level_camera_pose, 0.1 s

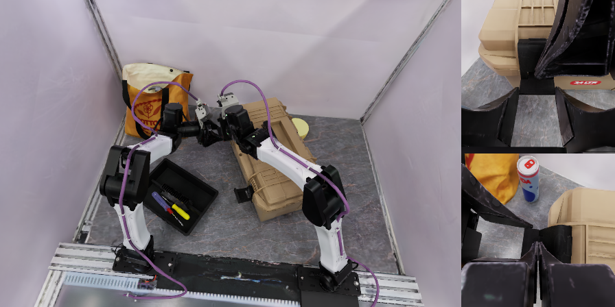R -1 755 609, -35 48 81, 92 0 40, 0. L -25 779 608, 93 20 31, 31 0 -95, 50. Camera 953, 2 84 55, 100 -3 0
R500689402465548581592500540000 L494695402593520531531500405050

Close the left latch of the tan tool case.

R502687403465547581592499540000 L493700402593518531532498405048
